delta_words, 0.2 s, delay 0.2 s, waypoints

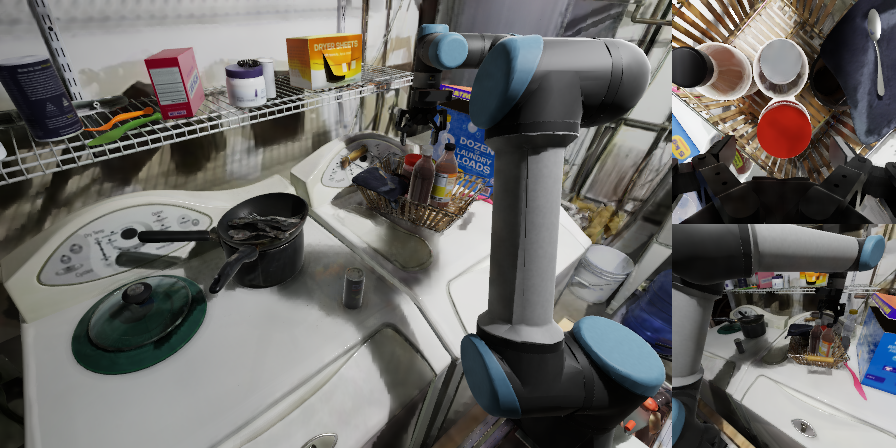R 255 387 954, 1 99 -12, -99 0 -11, 85. Camera 561, 1 59 81, 100 -2 0

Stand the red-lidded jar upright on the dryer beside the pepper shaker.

R down 8 tipaway 0 close 1
